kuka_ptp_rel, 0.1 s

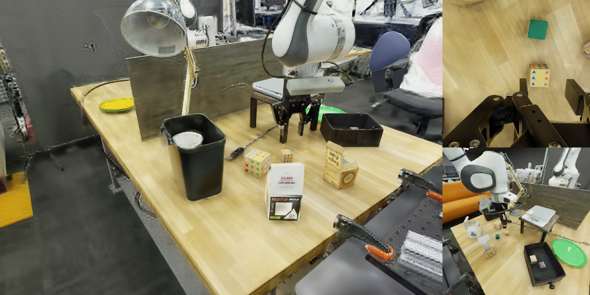R joints 12 21 -14 -138 15 158 12, 485 -34 106, -1 1 -100, 48 88 0, 46. Camera 18 564 476, 70 -51 -49, -60 -80 -2

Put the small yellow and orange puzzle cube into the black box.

PTP_REL {A1 -0.04, A2 -0.05, A3 0.02, A4 -0.07, A5 0.01, A6 0.02, A7 -0.09}
GRIP(45.5)
